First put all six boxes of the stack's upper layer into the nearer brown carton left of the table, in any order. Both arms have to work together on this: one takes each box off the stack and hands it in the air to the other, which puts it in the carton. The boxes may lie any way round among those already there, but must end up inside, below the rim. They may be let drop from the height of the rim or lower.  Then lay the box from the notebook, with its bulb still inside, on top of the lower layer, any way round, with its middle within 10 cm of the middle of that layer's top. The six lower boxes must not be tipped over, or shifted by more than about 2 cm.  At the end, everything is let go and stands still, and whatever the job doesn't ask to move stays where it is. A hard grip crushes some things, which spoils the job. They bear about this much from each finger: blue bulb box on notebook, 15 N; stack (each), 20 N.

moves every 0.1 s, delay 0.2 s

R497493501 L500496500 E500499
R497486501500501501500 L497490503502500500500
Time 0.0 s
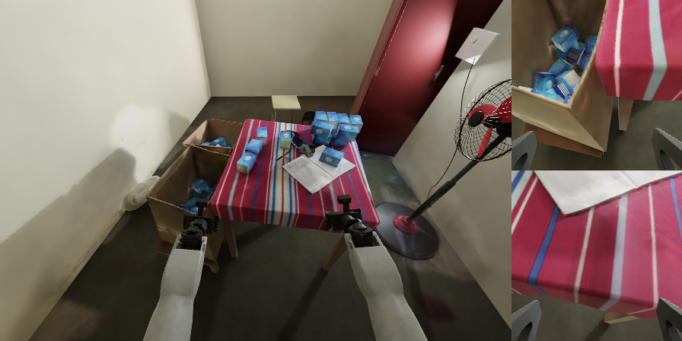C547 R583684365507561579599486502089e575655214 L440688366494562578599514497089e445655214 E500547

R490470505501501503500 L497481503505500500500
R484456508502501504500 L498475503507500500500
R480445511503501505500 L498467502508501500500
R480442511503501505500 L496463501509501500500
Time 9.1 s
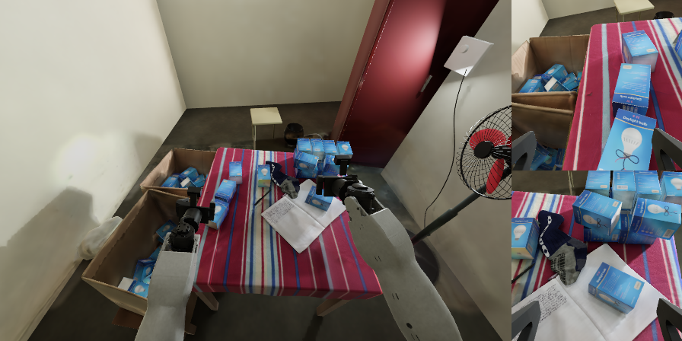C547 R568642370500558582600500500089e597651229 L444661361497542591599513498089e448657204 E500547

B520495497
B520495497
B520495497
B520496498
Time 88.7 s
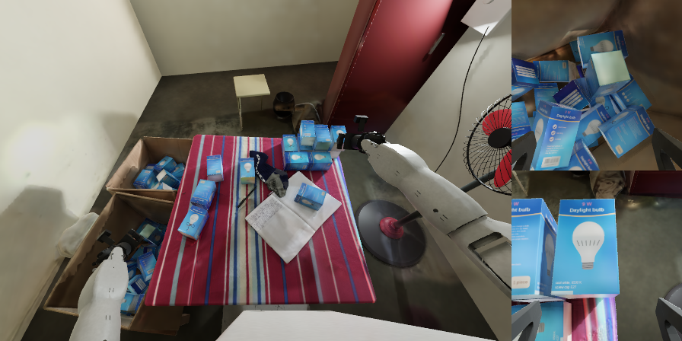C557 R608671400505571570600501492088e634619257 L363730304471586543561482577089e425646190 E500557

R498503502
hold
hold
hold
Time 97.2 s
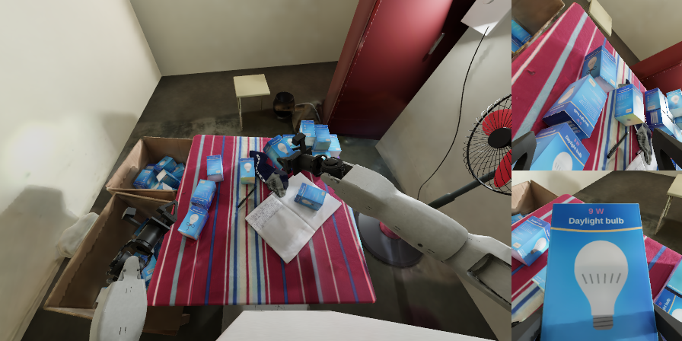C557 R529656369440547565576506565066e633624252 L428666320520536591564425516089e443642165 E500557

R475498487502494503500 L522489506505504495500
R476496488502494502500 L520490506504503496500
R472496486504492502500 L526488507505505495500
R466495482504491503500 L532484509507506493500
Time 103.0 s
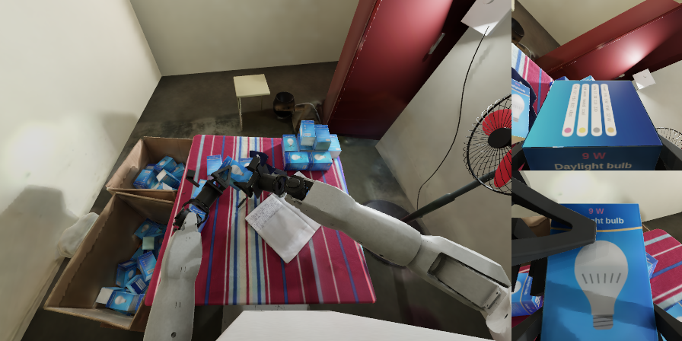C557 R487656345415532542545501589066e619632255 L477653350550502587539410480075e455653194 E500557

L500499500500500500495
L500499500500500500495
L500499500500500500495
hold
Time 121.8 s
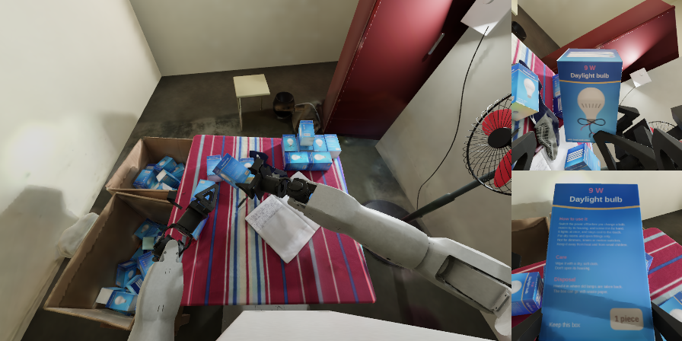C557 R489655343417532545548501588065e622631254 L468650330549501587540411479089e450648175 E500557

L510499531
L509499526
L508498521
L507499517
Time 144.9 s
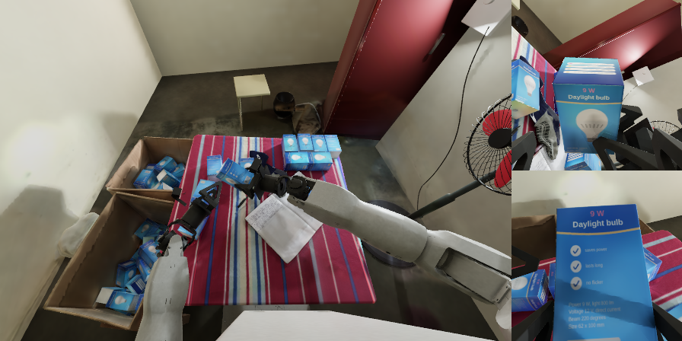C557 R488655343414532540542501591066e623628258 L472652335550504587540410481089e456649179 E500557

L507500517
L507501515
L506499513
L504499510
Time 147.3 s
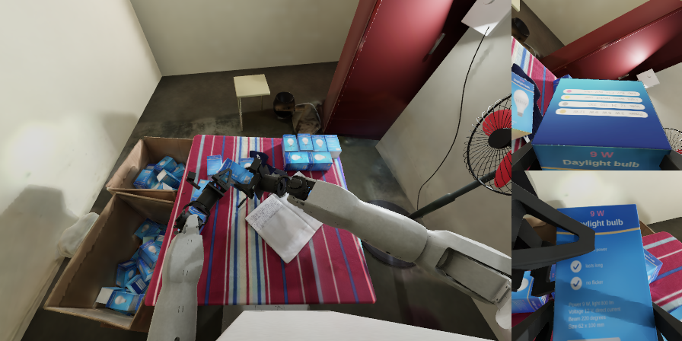C557 R487655343414531540542500591066e623628258 L478653348549505587541411482067e458653192 E500557

L501497500
L501498500
L501498500
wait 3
R501499500499500500523 L501499500501500499495
R501499500500500500523 L500499500501500499495
R500499500500500500514 L498501501499499501495
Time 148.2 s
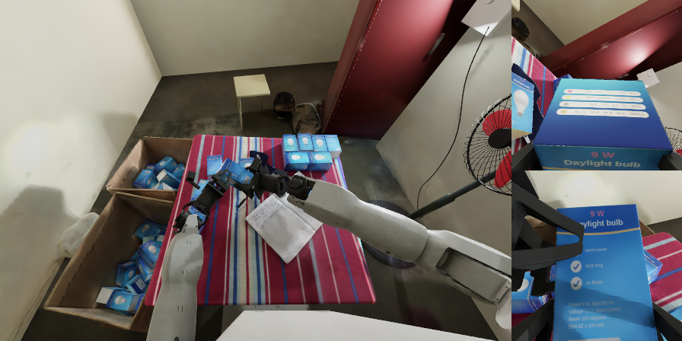C557 R487655343414531539542501591074e623628258 L478652348550503587539410481066e458653192 E500557

L497503501499498501508
hold
hold
hold
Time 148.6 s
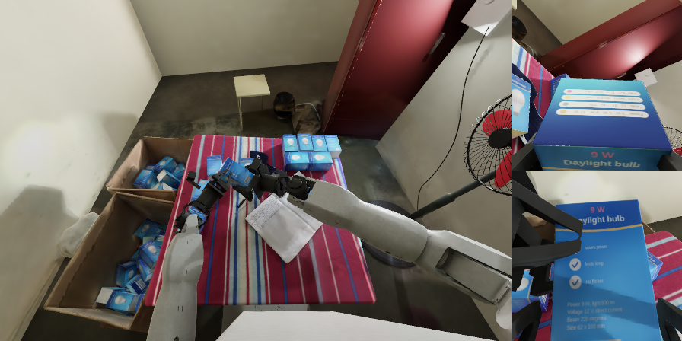C557 R487655343414532539542501591088e623628258 L478652348550504587540410481066e458653192 E500557

R502498499 L495500501
R504498498 L491500503
R509497496 L482500508
R514495494 L473499512
R519494493 L465500507498498503500
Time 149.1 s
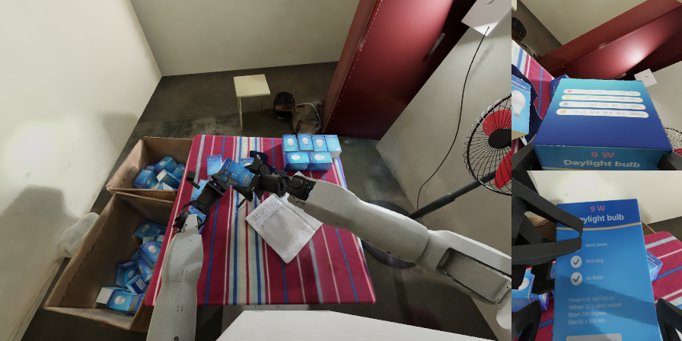C557 R488654342414531539541500591088e624627257 L476653349549503587540410481066e457653193 E500557

R523495492 L462501500497497505500
R518497493 L474501497497498503500
R517498495499501499500 L475502492496497504500
R518498495499501498500 L471505486494495506500
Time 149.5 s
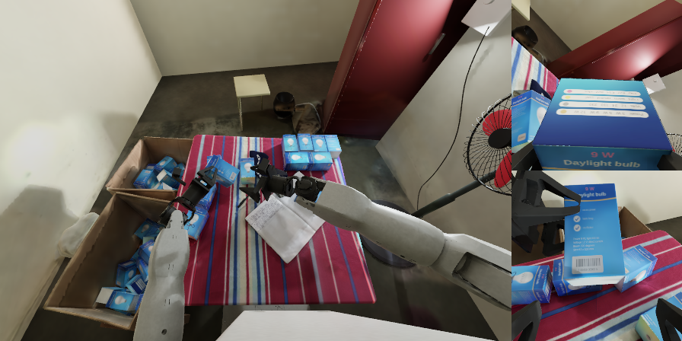C557 R496652340414532540542500591088e630625255 L462653351546507588544412484066e452653194 E500557

R519498493 L469507482494494506500
R523501496498500497500 L466509481494493507500
R525503498498500496500 L467508481493494507500
R525502498498501495500 L468507481493494507500
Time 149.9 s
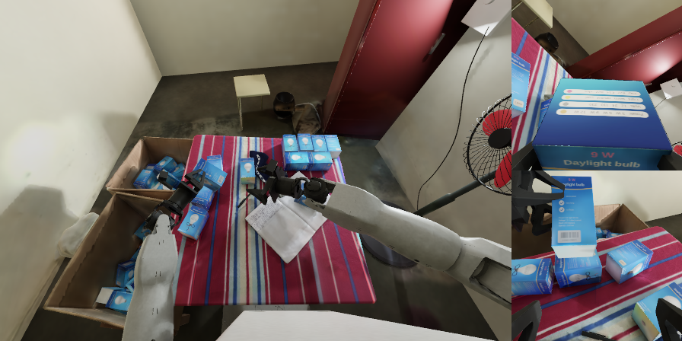C557 R502651338415534539542501591088e635622252 L450655346538518591552415495066e449652190 E500557

R516500498499500497500e509496492 L480504488496497504500
R516501499499500497500e508496492 L481504488496497504500e489494488
R519505497498500497500 L474506485495495506500e486493486
R524508495497500495500 L467506482494494507500
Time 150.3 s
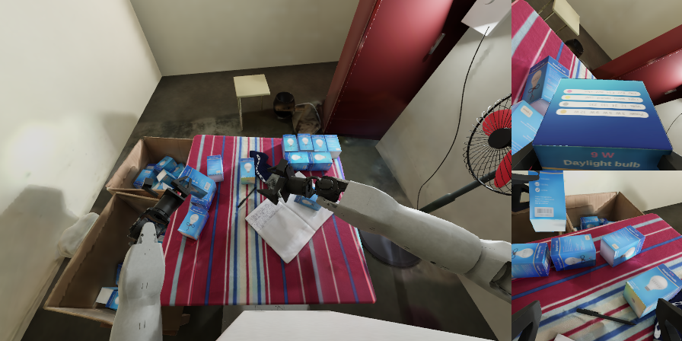C557 R510650339416538540543500590088e641618249 L440657341530527591558419504066e446650185 E500557

R519506498498501496500 L476505487496496505500
R518503499498501496500 L479505488495496504500
R519503498497500496500 L475505486494495505500
R523503498497500496500 L467505483494494507500e488492487
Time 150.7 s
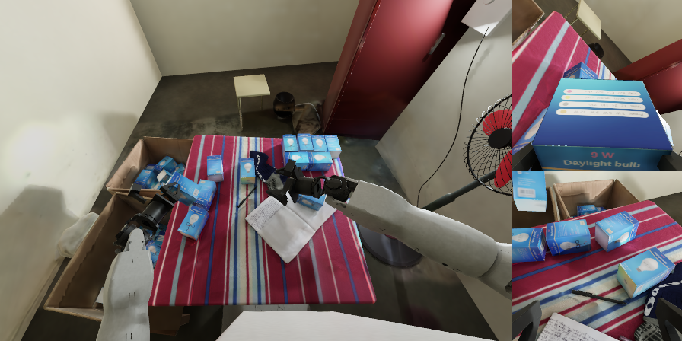C557 R517654337419544539543500590088e645615247 L429660336522535591564424514066e442648181 E500557

R519503500499501497500 L478504487496496505500e487492489
R519502501499501496500 L479506487496497505500
R521503500498500496500 L473505485495495506500
R524503499498500495500 L465505482494493507500
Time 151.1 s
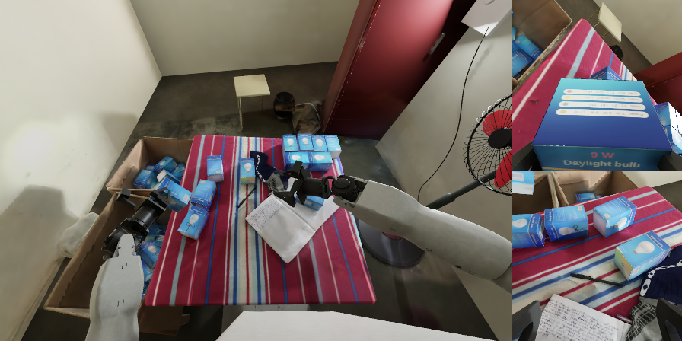C557 R524656336421549538544501590088e649611245 L420662331513543589568431523066e439647177 E500557

R518502500499501496500 L478504488496496504500
R518502500499501497500 L479505488495497504500
R519501499498500497500 L473505485494495506500e487492491
R523503498497500496500 L465506482493494508500e485491490
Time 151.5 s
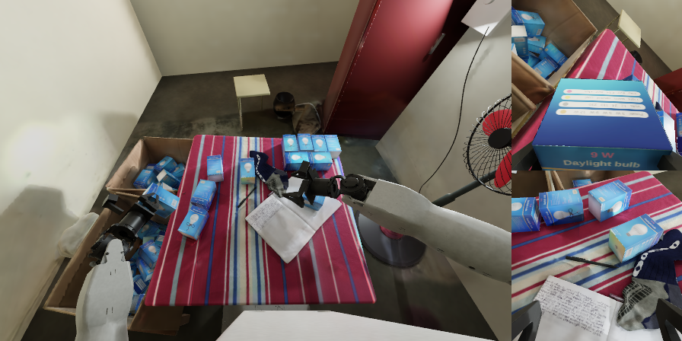C557 R532657336424554537544501590088e652608243 L409664327504548588570436532066e437645174 E500557

R520502501498501496500e507494493 L476504487496496505500
R519501501499501496500e506495493 L478504488496496504500
R519503499498500496500 L473506485494495506500
R522508494497499495500 L466508482493494508500
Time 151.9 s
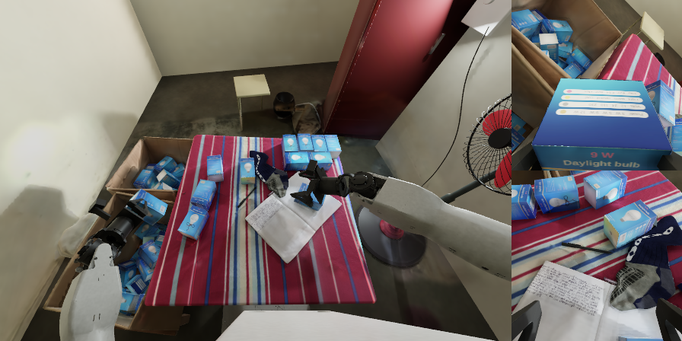C557 R539656338427557537545500589088e655604241 L398666322495554584573445540066e433643172 E500557

R518505498498500496500 L477505487496496505500
R519503499499501496500 L479505488496496504500
R521503499498501496500 L472506485494495505500e488492494
R525504499498500496500 L465507481493493507500e486491493
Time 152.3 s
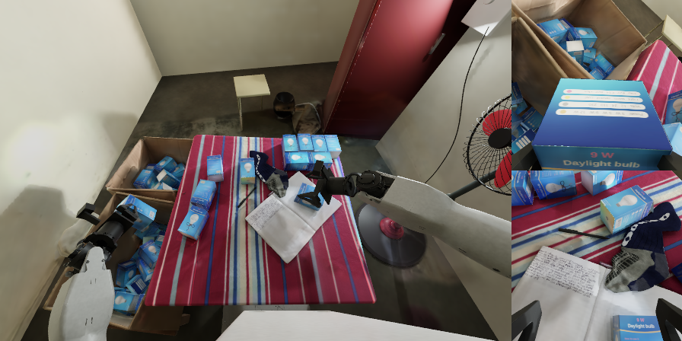C557 R546659335430562534545501589088e658602239 L388668317485558580574453548066e431641170 E500557

R519503499498500497500 L474503487495496506500
R519502501499501496500 L478506488496496505500
R522503500498501495500 L473509486494495505500
R525504499498500495500 L470510484493494506500
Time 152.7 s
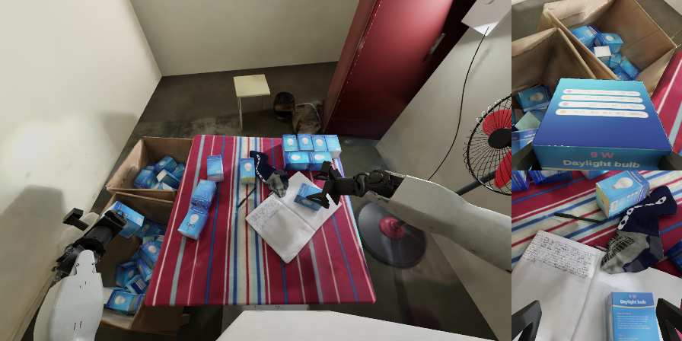C557 R553660335433566533545501589088e661598237 L378670312475562574574463556066e427640169 E500557

R530504500498500494500 L473519485493495504500
R532505500497501494500 L479527489493496502500
R526503500498501495500 L485526492494496501500
R524503500498501495500 L492528496495497499500
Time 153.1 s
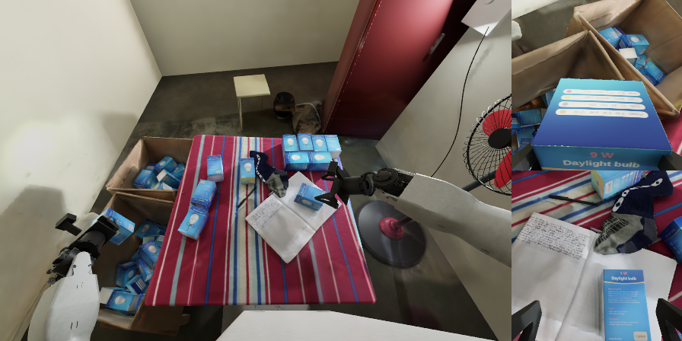C557 R563662334437572530545502589088e663594236 L367677306466567566571472565066e426639170 E500557

R524504499498500495500 L497531499496498497500
R526504499498501495500 L498535501496498497500
R519502501499501496500 L497522500497498499500
R516504500499500496500e502498495 L496522500497499499500
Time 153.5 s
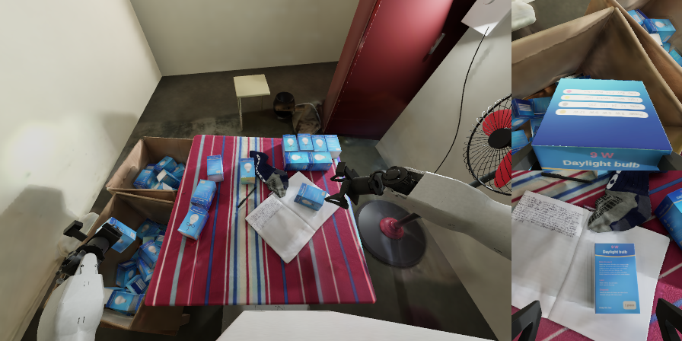C557 R572663334442576529546501589088e665591234 L365691304466573559568475569066e426640172 E500557

R516505500498500496500e501500496 L497528500496499498500
R517508499497501497500 L494535499495497497500
R512508497498501498500 L498523500496498498500
R507508500499500498500 L498521501497498498500
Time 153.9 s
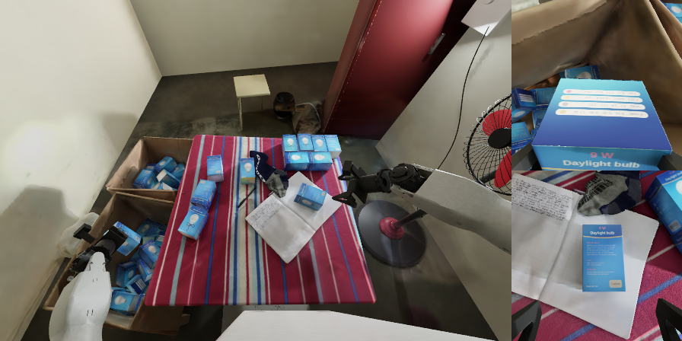C557 R578664335446579528546501589088e666589233 L364703303467577555566477572066e426642176 E500557

R506510501499500498500 L498528501496499498500
R506511502499500498500 L497536499495498497500
R502508501 L498523500497499498500
R498506501 L496517501498499499500
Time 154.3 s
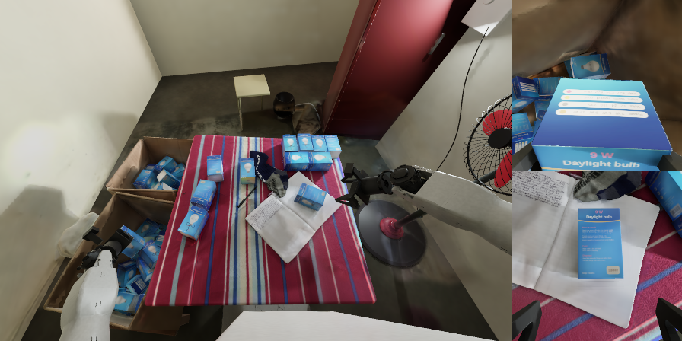C557 R582668334448581527547500588088e666590233 L364715303469582549564480574066e426643180 E500557

R497506502 L497517502498499499500
R497507501 L496519501497498499500
R496506501499500499500 L499516501497499499500
R497504501 L499512501
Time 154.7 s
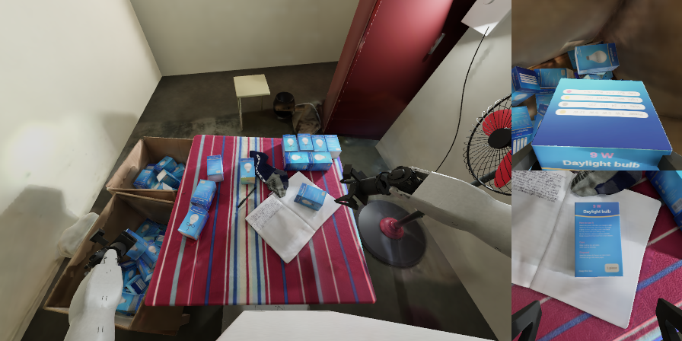C557 R581671335449582526547501588088e665591234 L363722303470584546562481576066e426645184 E500557

R498503501 L498508500499499500500
R499502501 L497506500499499500500
R499502502 L498506500
R498503501 L499506501499500499500
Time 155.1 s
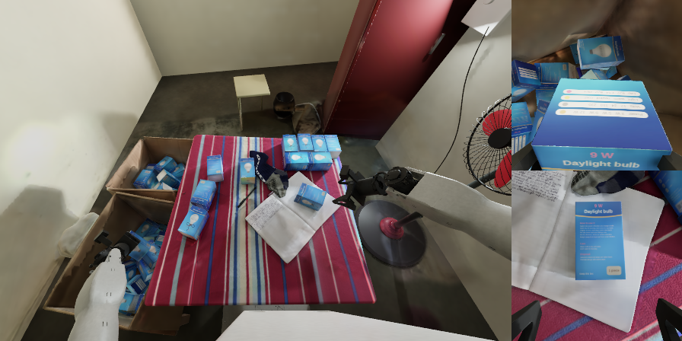C557 R580672335449582526547501588088e664593235 L363726303470585544561481577066e426645187 E500557

R497503501 L499507501
R497502501 L498506501499499500500
R498501501 L499503501
R499500500
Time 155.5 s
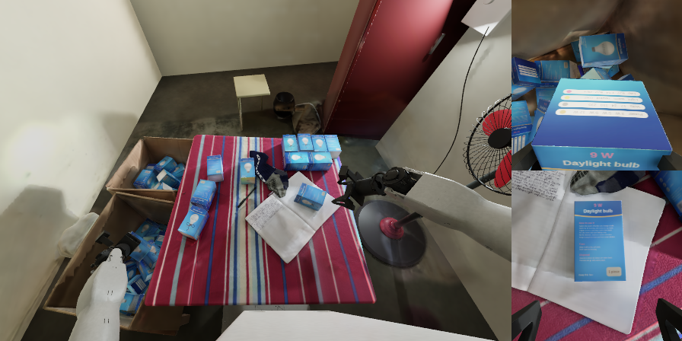C557 R580673335449582526547501588088e664593235 L363729303471586543560482578066e425646188 E500557

hold
hold
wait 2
R496506503 L500499500500500500525
R493513505 L500499500499500500525
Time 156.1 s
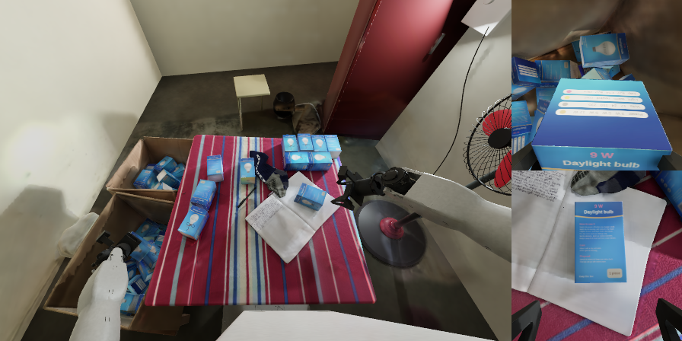C557 R579674336449582526546501589088e663595236 L362730303471586543560482578066e425646189 E500557

R485522508500498500500 L500499500499500500515
R479527510
R481521509501498501500
R480520509
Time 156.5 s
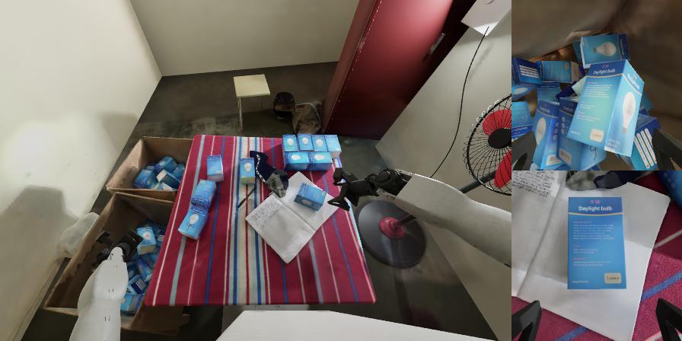C557 R576682338450583525546500589088e660599238 L362729303470586542560483578089e425646189 E500557

R483522509
R489520508
R485515505
R486512505
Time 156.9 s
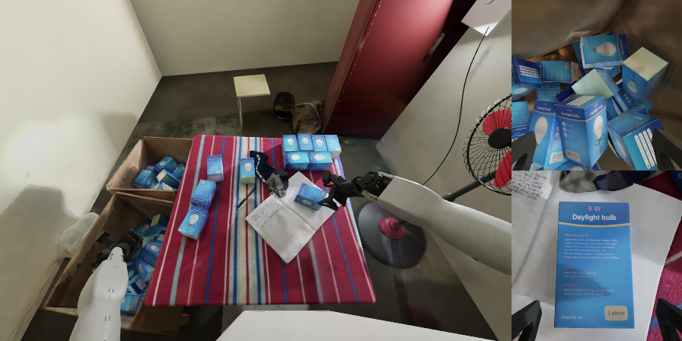C557 R571691341449583525545500589088e654606243 L362729303470586542560483578089e425646189 E500557

R490512506
R491510504
R492507503
R495504503
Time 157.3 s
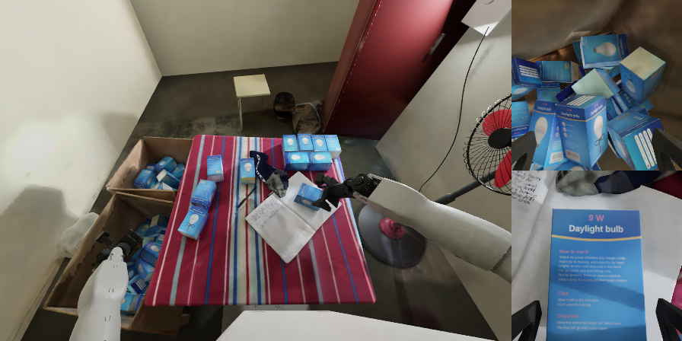C557 R566696343449582525544501590088e650610245 L362729303470586542560483578089e425646189 E500557

R496503503
R496504503
R495505502
R494505502
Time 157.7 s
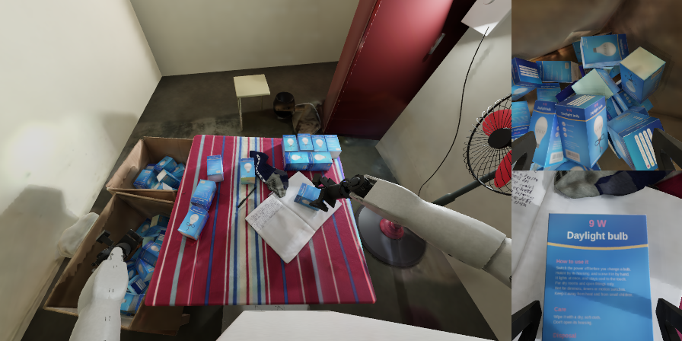C557 R565698344449582525544500590088e648612246 L362729303470586542560483578089e425646189 E500557

R495504502
R498501501500499501495
R499499501500499501495
R500498501500500500495e498503498
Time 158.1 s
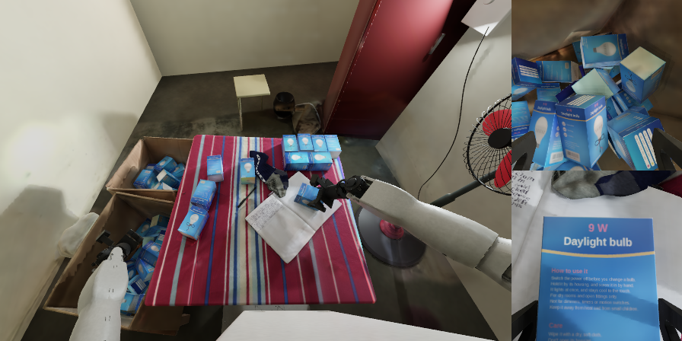C557 R564700344448582525544501590087e647613247 L362729303470586542560483578089e425646189 E500557

R500499501500500500495e498503497
R499500499500500500495
R499501498500500500495
R500499499500500500495
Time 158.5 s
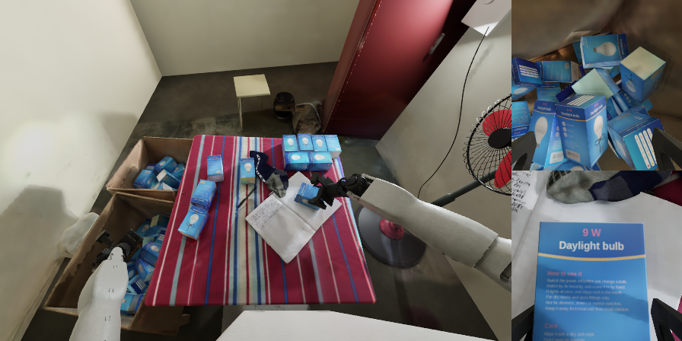C557 R564699345448582525544500590078e646614246 L362729303470586542560483578089e425646189 E500557

R500499500500500500495
R500499501500500500495
R500498501500500500495
R500498500500500500495
